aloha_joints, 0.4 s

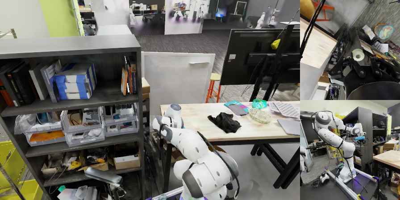R joints -20 -52 24 -163 33 130 -38, 372 37 229, 32 7 -95, -30 95 -3, 47. Camera -451 469 1129, 78 -32 -54, -37 -93 0
[-0.356, -0.912, 0.417, -2.841, 0.574, 2.265, -0.671, 0.53]

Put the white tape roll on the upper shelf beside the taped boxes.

[-0.312, -0.896, 0.591, -2.572, 0.601, 2.100, -0.367, 0.08]
